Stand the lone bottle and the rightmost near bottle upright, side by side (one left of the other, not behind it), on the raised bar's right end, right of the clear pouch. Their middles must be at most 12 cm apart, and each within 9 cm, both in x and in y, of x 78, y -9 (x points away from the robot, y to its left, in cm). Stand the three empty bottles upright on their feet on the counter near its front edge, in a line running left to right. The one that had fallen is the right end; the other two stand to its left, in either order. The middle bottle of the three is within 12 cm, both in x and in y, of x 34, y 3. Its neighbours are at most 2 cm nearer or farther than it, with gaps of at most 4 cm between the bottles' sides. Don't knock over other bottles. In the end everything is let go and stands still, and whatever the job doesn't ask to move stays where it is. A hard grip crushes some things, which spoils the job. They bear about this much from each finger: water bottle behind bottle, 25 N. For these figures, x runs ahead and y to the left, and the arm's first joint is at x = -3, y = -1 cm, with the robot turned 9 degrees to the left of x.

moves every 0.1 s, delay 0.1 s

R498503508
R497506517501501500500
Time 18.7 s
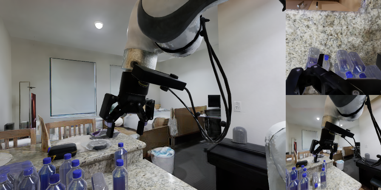C499 R487527341480598506423488438088e609458287

R494512532503501500494
R491516546504501500494
R488522561506501499491
R487526570506501498495
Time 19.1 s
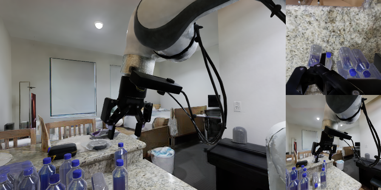C499 R485530350480598509421490439082e604455289

R485529578506502498490
R483529581506502498494
R480529582506501498490
R479529581507501498495
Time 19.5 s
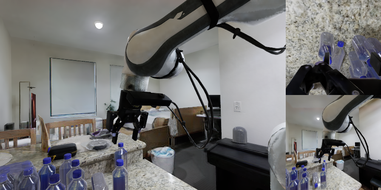C499 R483539372482597516419495441070e592450296

R480531573506500498493
R481534564505500499500
R485534547503500499500
R488533533
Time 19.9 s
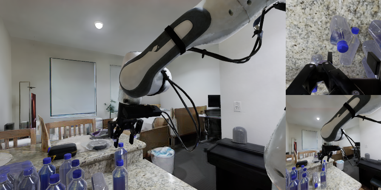C499 R479550390484597521418499443063e579447307

R491521520
R493509513
R495500509
R496495508503500501500
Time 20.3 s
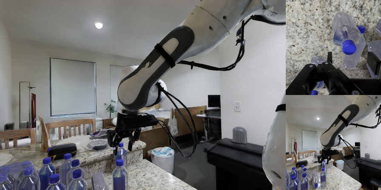C499 R478556393485597520418499442063e574446314

R497494507503500501500
R498495506
R499497505
R500498503
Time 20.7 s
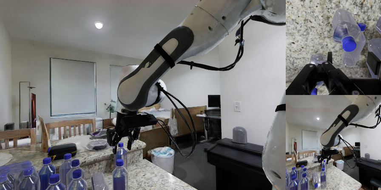C499 R477555394484596522419500442063e573446314

hold
hold
hold
hold
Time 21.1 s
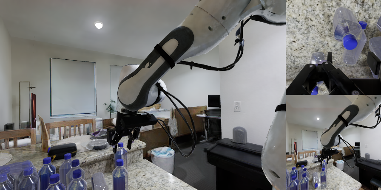C499 R477555395484596522418500442063e573446314

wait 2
R498508499
R495516499
R494528498
R494538497
R496542498
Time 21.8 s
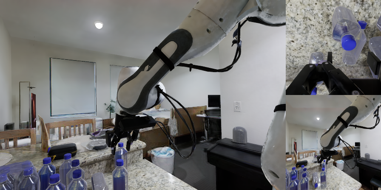C499 R475559395484596523418500442063e571446317

R498542498
R500530499
R501519499
R501509499
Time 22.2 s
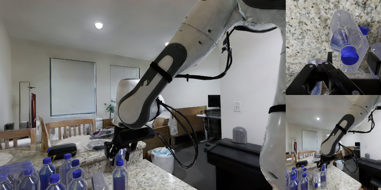C499 R474569395484596522418500442063e567447321

R502504499
R502502498500500500460
R502502498500500500460
R502502499500500500460
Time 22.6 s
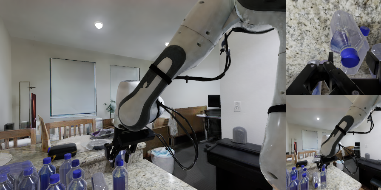C499 R474569395484596522418500442049e566447322

R502502499500500500460
R502501499500500500460
R501501500500500500470
R501501500500500500470
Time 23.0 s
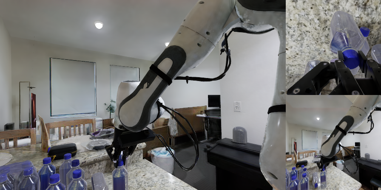C499 R474569394484596522418500442030e567447322

R501501500500500500470
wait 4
R501489499
R501477499
R501455500
R501433500
R499422500
R496418499
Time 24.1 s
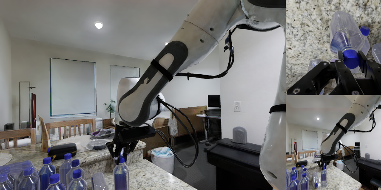C499 R476562395485596523417501444030e569447318

R495437497
R495457496499497501490
R495474496498497501490
R494482496497497500490
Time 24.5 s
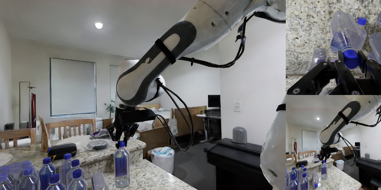C499 R476550395485596525417502444030e574446312

R493484497497497501490
R493483497497497501490
R493483498498498501490
R495486499
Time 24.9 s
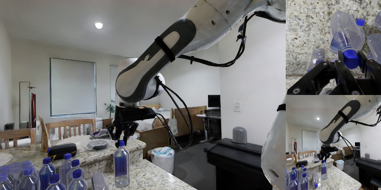C499 R475548394484596523418500442030e575446312

R497491499
R500497499
hold
R502503500
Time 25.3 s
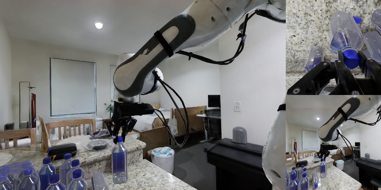C499 R474545394484596522419500442030e575446312

R502503500
R501502500
R505499509
R508496517
R514491532
R517486543
R521479558
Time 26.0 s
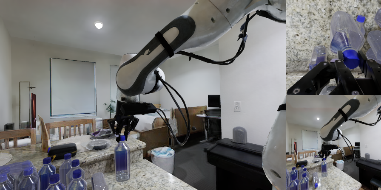C499 R478544400484596522419500442030e576446313

R523475568500501500490
R523474576
R523475580
R518478583499501499490
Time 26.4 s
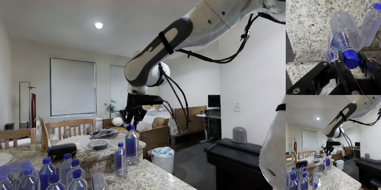C499 R488535419484596523418500443030e575446317

R514481586
R505486590499501499490
R498491593
R489497596499501500490
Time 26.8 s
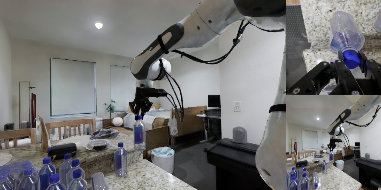C499 R495528442484596524417500444030e570448328

R482502597
R477506599499501499490
R473509599
R472510598499501499490
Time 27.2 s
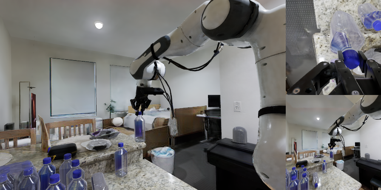C499 R493527466485596524417501445030e561455346

R472510597499502500490
R476518586
R479525575
R484531554
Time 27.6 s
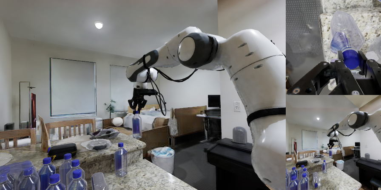C499 R488529488486596523416501446030e553467364

R489534536
R495531520
R499526509
R500517506
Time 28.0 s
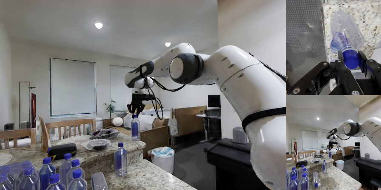C499 R486537495486597522416501446030e549476372

R500511507
R500509507
R500509507
R500509507
R501509507
R500509506
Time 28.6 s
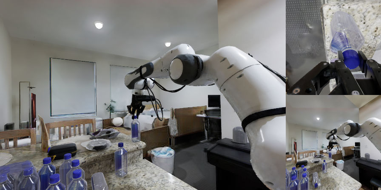C499 R486538495486596523416501446030e549476373

R500509504
R499506502500500501533
R498502500500500501533
R498499499500500500533
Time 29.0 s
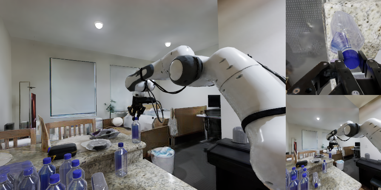C499 R486540497485596524416501446039e549477373

R499500496499500500523
R500503496498500499514
R502504496498500499505
R503504497
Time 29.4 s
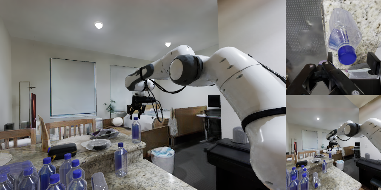C499 R485539497484596525416500446062e549477373

R503504497
R503504497
R502504498
R501503499
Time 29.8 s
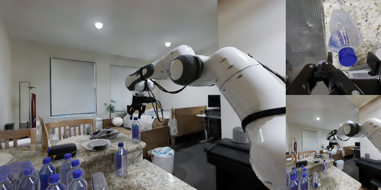C499 R486540496485596523416500446062e550477373

hold
hold
hold
hold
